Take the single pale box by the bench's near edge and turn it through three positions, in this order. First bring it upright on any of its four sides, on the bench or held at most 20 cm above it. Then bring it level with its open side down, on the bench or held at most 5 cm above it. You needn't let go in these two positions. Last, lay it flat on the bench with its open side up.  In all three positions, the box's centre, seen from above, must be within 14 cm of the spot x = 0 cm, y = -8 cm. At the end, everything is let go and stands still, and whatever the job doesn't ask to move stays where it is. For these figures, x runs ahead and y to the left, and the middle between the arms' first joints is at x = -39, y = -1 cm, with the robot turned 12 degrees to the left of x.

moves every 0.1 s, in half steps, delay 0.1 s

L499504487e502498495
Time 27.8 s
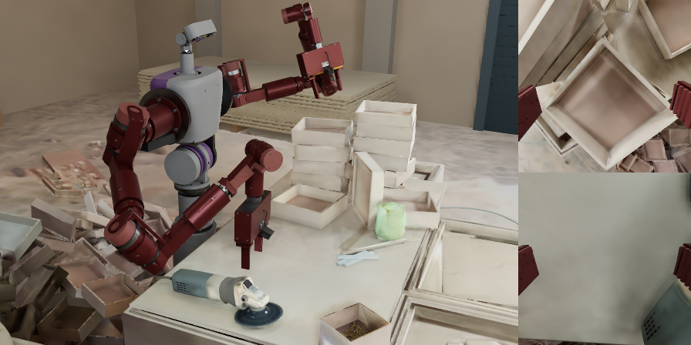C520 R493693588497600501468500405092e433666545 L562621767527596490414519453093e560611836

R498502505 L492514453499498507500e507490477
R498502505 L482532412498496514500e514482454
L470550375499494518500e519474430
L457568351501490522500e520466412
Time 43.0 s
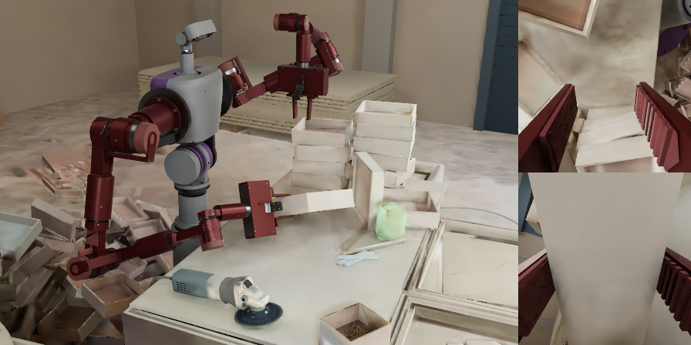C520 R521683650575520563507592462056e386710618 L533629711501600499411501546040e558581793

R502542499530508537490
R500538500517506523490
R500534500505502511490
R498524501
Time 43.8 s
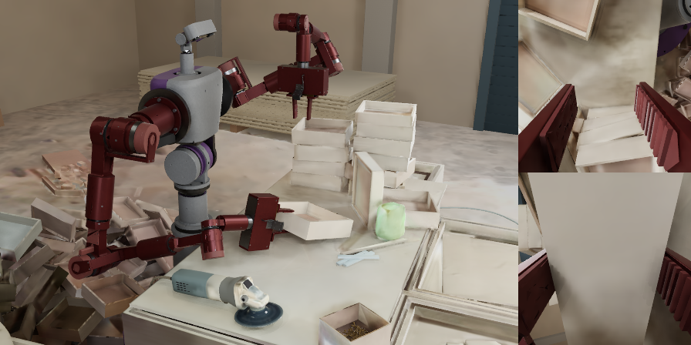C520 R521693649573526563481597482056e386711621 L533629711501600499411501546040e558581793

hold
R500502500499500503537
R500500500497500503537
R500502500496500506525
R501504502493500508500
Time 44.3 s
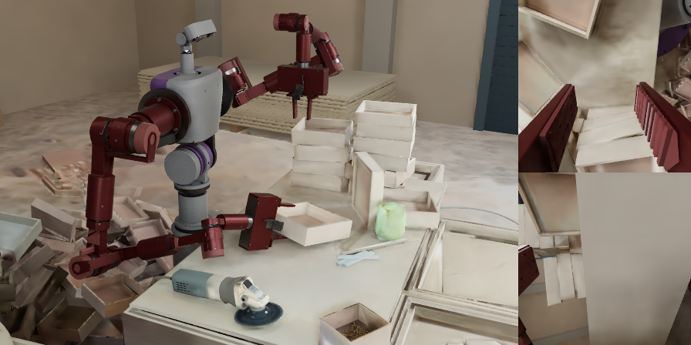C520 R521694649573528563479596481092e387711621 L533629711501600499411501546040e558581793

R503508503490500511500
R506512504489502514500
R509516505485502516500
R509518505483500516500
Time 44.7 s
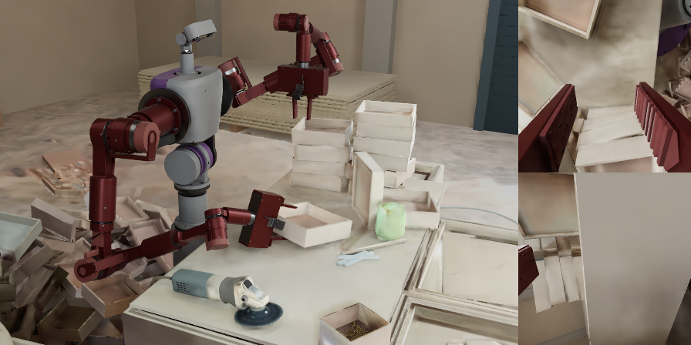C520 R522696650570539560471592475092e391712618 L533629711501600499411501546040e558581793

R504514498487500515500
R499512492490500511500
R487508482495500504500
R481502472
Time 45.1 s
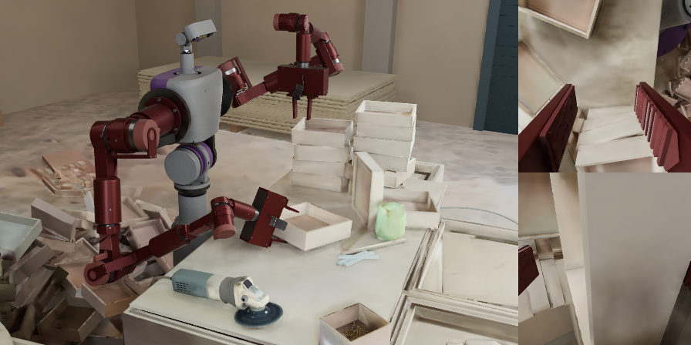C520 R522699650566549557463587467092e397712614 L533629711501600499411501546040e558581793

R476498467
R477492464502502499500
R486474469503502497500
R496458476505502496500
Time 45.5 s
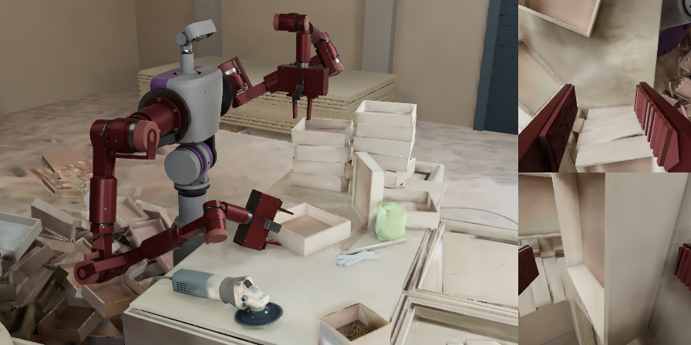C520 R517697644566548558465588468092e393711611 L533629711501600499411501546040e558581793

R504446480506500495500
R507442481505500496500e531498471
R507456486503502497500e523498474
R504472489
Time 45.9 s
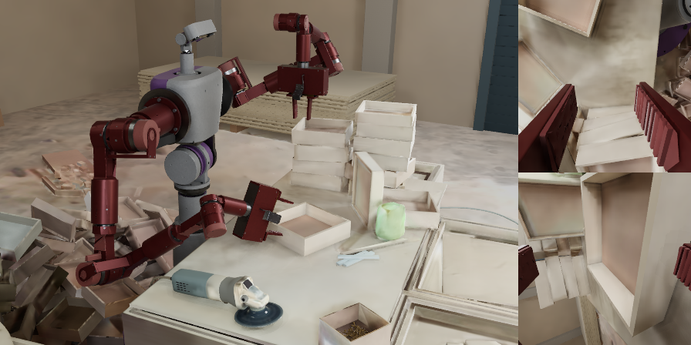C520 R518686640568543559468591472092e396711607 L533629711501600499411501546040e558581793

R502488495
R503496497
hold
hold
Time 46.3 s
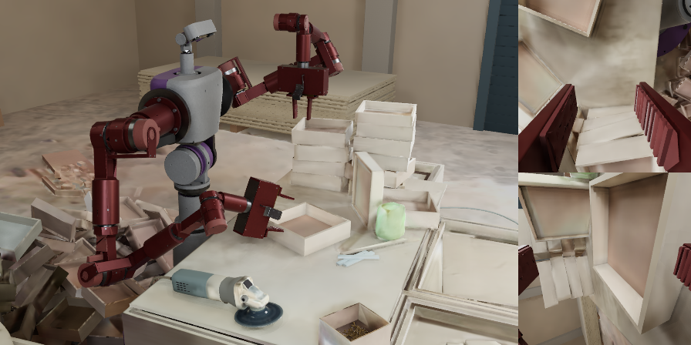C520 R518684640569542559469591472092e398711606 L533629711501600499411501546040e558581793

hold
hold
hold
hold
hold
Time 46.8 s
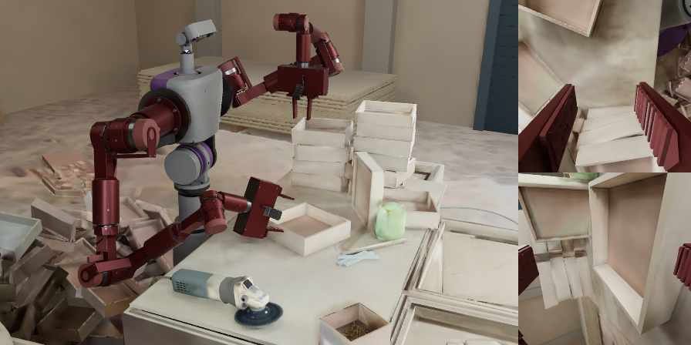C520 R518684639569542559468591472092e398711606 L533629711501600499411501546040e558581793

hold
hold
hold
hold
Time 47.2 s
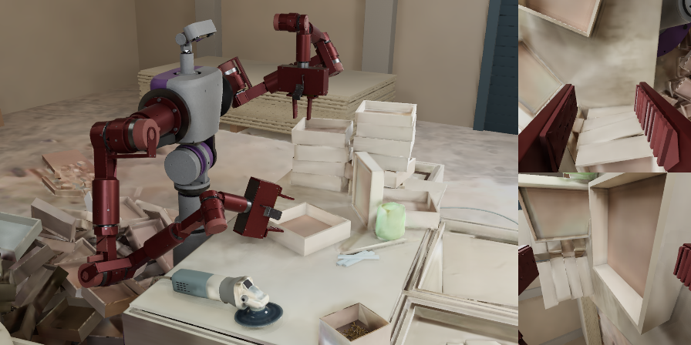C520 R518684639569542559468591472092e399711605 L533629711501600499411501546040e558581793

hold
hold
hold
hold
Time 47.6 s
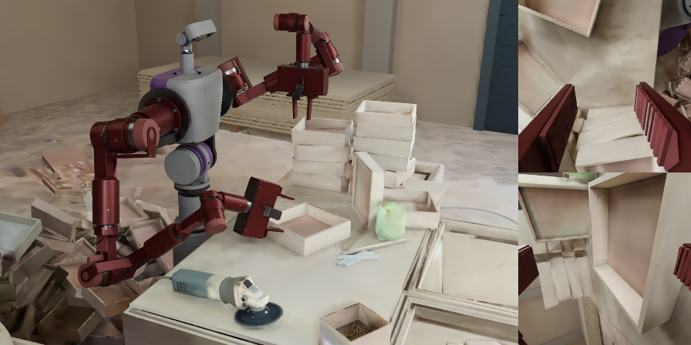C520 R518684639569542559468591472092e399711605 L533629711501600499411501546040e558581793

done
